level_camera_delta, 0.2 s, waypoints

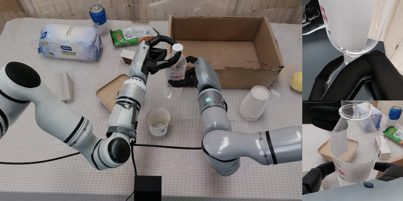R 48 565 458, -86 35 38, 41 1 91, 55, tips -1 97 122, -13 140 143, -18 80 87, -32 84 75, -49 86 65. L 50 462 460, 88 -39 26, -28 0 96, 26, tips 16 95 117, 41 118 142, 31 82 79, 47 86 69, 60 82 58. Camera 729, -3 84 55, 100 4 0

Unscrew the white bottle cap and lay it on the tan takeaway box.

R500502500500500500455t500499501i500500500 L499491501501499500474t500500500
